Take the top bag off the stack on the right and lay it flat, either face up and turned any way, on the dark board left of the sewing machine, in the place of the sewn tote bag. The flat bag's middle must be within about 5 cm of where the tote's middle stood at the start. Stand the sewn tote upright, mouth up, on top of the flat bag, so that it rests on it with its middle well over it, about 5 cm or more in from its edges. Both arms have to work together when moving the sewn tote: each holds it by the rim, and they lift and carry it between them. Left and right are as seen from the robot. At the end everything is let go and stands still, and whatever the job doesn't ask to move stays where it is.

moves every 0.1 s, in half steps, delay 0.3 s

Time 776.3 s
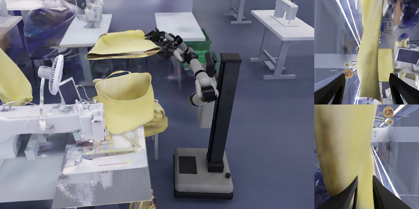C534 R476676722404502471498400500019e568740777 L496674675413501549501600501059e568702578

L478504509
L482504507
L488504502500500498460e488502504
L490504500500500498460e490504500
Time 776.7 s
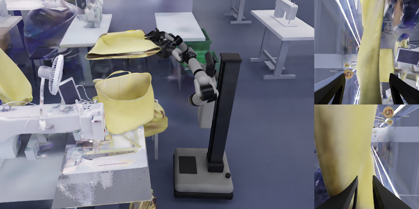C534 R476676722404502471498400500019e568740777 L493674676413501549501600501059e567701579

L494504500498500498460
L496502500498498498476
L496502500498498500480
L496502500500498500481
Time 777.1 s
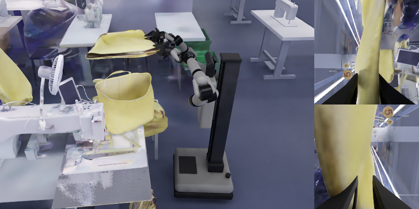C534 R476675722404502471498400500019e568740777 L492675676413501549502600502021e566702579

L496502500500498500481
hold
hold
hold
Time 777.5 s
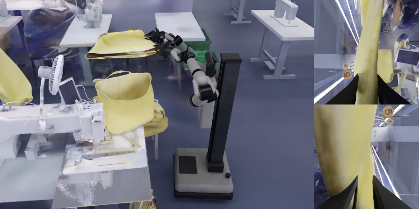C534 R476676722404502471498400500019e568740777 L492675677413501549502600501020e566701580

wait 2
R500498500500500500540
R500498500500500500540
R500500500500500500534
R500500500500500500514 L502492498
L502492498
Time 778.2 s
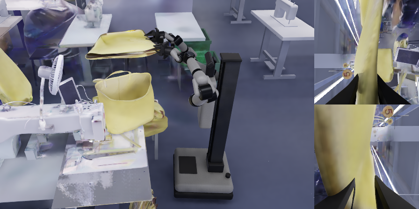C534 R476675722404502471498400500045e568740777 L491676677413503549503600501020e566701580

L502492498
L502494500
L502494500
R524498507 L502494500
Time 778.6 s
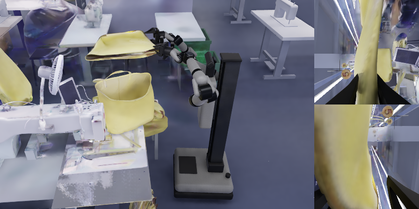C534 R476675722404502471498400500059e569741778 L491676677413502549503600501020e565701580

R549498514 L500496500
R551510516506498496500 L504496490
R541524519510496490500 L509498480
R527522517518490489500 L518498455
R515518515524486491500e520506501 L530496441
R503514516514492492500e524492505 L524492455
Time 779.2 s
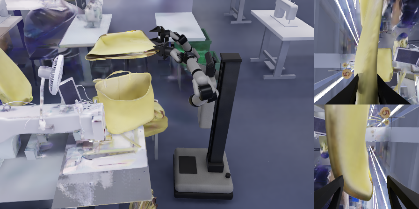C534 R487674725405503470498400496059e573743778 L492676675412502548503600501020e567704578

R498518512518494489500 L526490455500502504490
R500524504528490487500 L532496447
R500510514520492491500 L524496449
R500510512522492491500 L524490445
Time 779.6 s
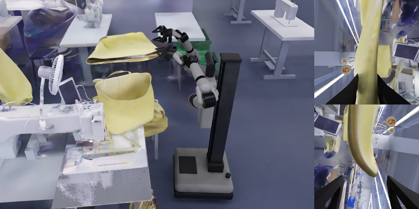C534 R490677726408512463495402481059e576746778 L496676665413502549502600500020e571713572

R502516508528488491500 L530500443
R502510510520490493500 L524500449
R504508508520490491500e510470504 L520496445502502502490
R506514506528488489500e510460504 L526502441
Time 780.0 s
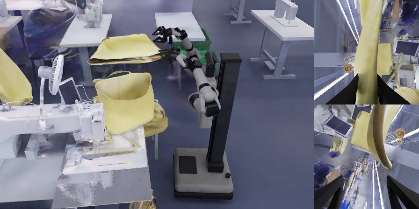C534 R491680728411523460493407463059e577743779 L501676655413502549502600499020e575725567

R500514508524494491500 L518500447
R498516506522492491500 L516500445
R500518508528488489500 L522498439
R502508508520492491500 L518494445
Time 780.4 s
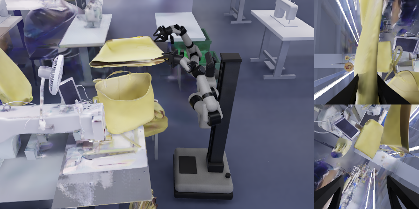C534 R492681729415533458492415449059e577738779 L505676643413501550501600501020e579738565

R506504502522492493500 L512494442
R506510502530488491500 L516502439
R502506506522492493500 L512498444
R504504502522492495500 L510498442
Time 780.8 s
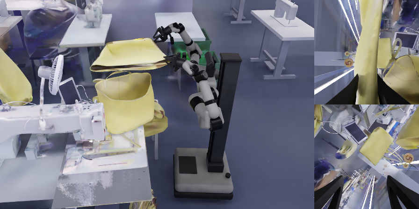C534 R493685730421544458492424435059e578733779 L508676634414501551501600500020e583748566

R504512502528488491500 L512502440
R502508504522492493500 L506502446
R504504500524492495500 L502500440
R506508500530488491500 L504506440
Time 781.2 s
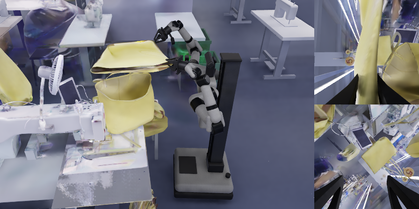C534 R493687730427556460495438422059e578725778 L511676623414501551500600499020e585754567

R502504502522492493500 L502502446
R502502500522492495500 L502502444
R504508500526490493500 L504506446
R502506500522494493500 L502504446
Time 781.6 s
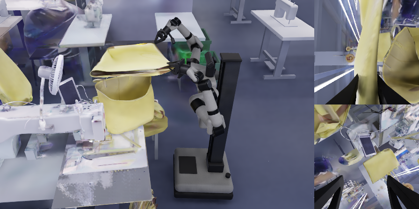C534 R494689730432565465498451413059e579716776 L512675611413500550500600501020e587759568

R504500500520494495500 L502502456
R502504504518494495500 L501504468
R500504504514496496500 L501504466
R500500502512498498500 L501504472
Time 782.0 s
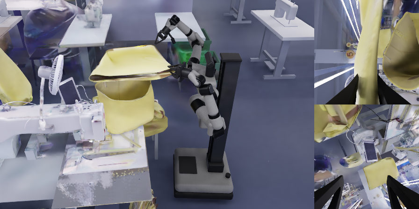C534 R495691729437572470504465407059e580708774 L513676602413500550500600500020e587761568

R500500504510498498500 L501504478
L500504488
R500498504504500498500 L500504488
R500498502506498498500 L500504486
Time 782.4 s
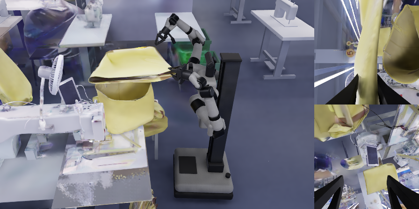C534 R496692729439576475506473404059e580703771 L513675596413500550500600500020e587761568

R500500502508498498500 L499504482
R500500502506498498500 L499504484
Re510476490 L500504488
R498500504e510480492 L500504494
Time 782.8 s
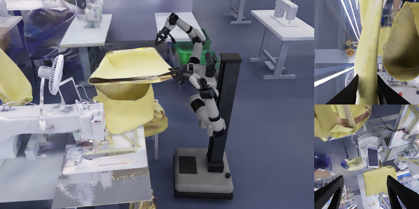C534 R496692729441577477507477403059e581700770 L514675594413500550500600501020e587761568

R502494500 L500504496
R504492496
hold
R498500504
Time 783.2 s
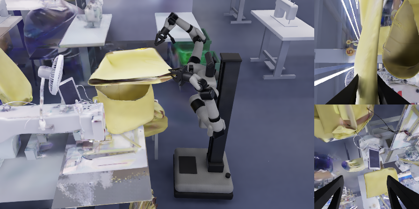C534 R496692729441577477508477403059e582698769 L514676592413500550500600501020e587761568

R498500504
hold
hold
B501504504
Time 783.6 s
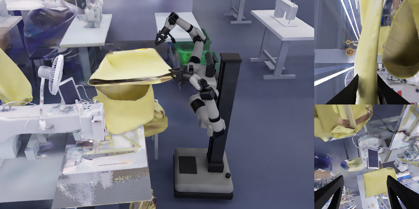C534 R496692729441578477507477403059e582698769 L514676592413500550501600500020e587761568

B502509508
B502514511
B503517511
B504519512
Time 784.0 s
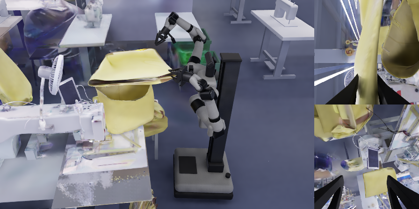C534 R496692729441578477508477403059e581698768 L514676592413501550501600500020e588762567

B504519512
B504519513
B504519513
B504519513
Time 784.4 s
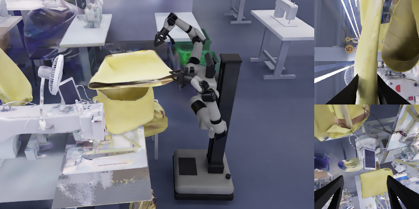C534 R493692722442578476510477403059e578698764 L515676585412501548501600500020e589762563

B504519513
B504520512
B504520512
B504520512
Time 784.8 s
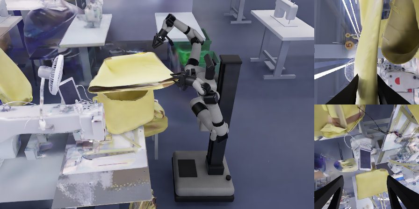C534 R491692714443578474513477403059e575698758 L516676578411501545501600500020e591762558

B504519513
B504519513
B504519513
B504519512
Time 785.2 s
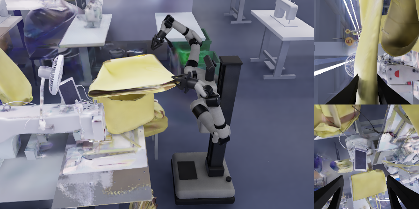C534 R489692707443578473515477404059e572698753 L517676571410501543501600500020e593762553

B504519512
B504519512
B504519513
B504519513
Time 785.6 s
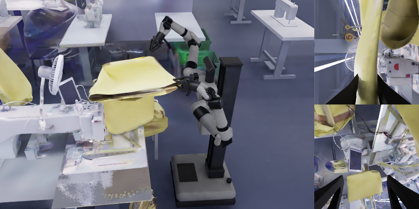C534 R487692699444578471518477404059e568698747 L519676564409501541501600500020e595762548

B504519512
B505519512
B505519512
B505520513
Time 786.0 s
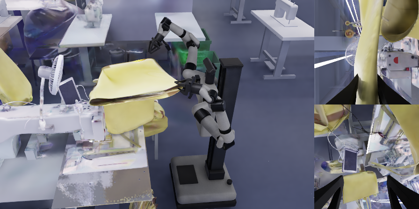C534 R485692691445578470520477405059e565698742 L521676558408501538501600500020e597762544

B504520513
B504520512
B504519512
B504519512
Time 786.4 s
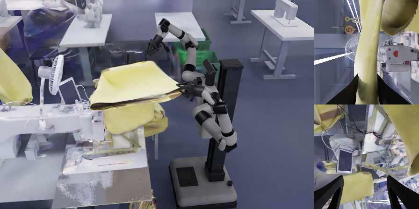C534 R483692683446578468523477405059e562698736 L522676551407501536501600500020e599762539

B504519513
B504519513
B504519512
B504519512
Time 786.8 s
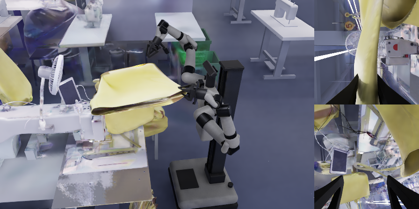C534 R482692675447578467525477406059e559698730 L524676544406501533501600500020e601762534

B505519512
B505519513
B505519513
B504519513
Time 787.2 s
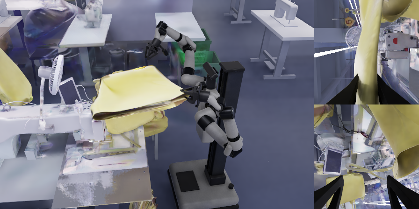C534 R481692667447578465528477407059e557698723 L527676536405501530501600500020e604762529

B504519513
B504519513
B504519512
B504519512
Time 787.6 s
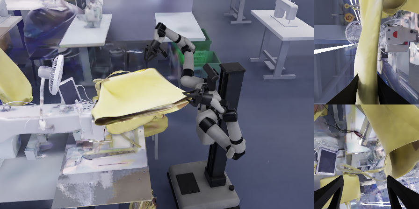C534 R480692660448578464530477407059e554698718 L529676531404501528501600500020e606762525

B504519512
B504515509
B503510505
B502505502
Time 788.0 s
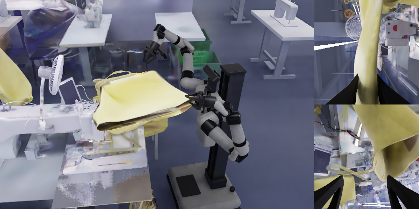C534 R479692652449578463532477408059e552698713 L532676524403501526501600501020e609762520

hold
hold
hold
L493502476
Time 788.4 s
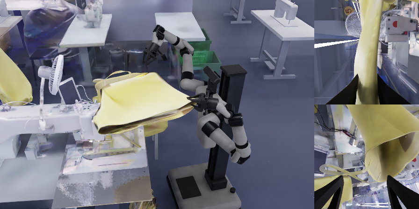C534 R479692649450578462533477408059e551698710 L533676521403501525501600501020e610762518

L489506450
L485510416
L482510405500498502490
L477510398
L479506398500496502490
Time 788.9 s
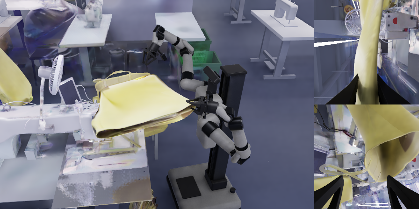C534 R479692649450578462533477408059e551698710 L531678512403500525501600501020e609761517

L480510403
L479516409
L474534418498498501490
L472548428
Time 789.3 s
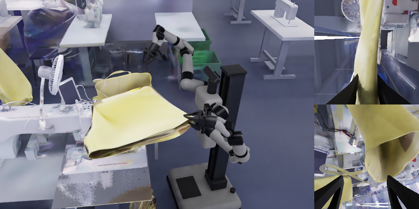C534 R479692649450578462533477408059e551698710 L526683489403501522501600502020e606757515

L471566448497498503490
L470578460
L476588480499498504490
L479596485
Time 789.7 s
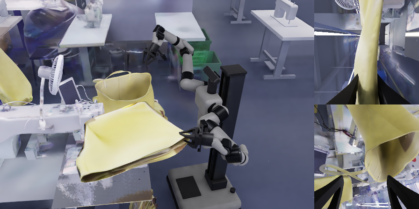C534 R479692649450578462533477408059e551698710 L520696473402501521502600501020e604756513

L478602497501496502490
L474604504
L475596508
L474594506501498502490
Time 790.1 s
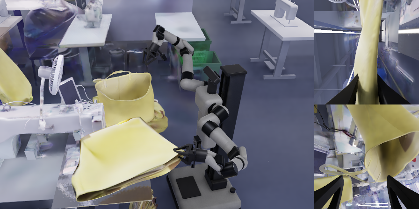C534 R479692649450578462533477408059e551698710 L513720470402502518502600500020e606762515

L471588509
L469586509
L462572512e481530510
L456560514499500506490e475528508
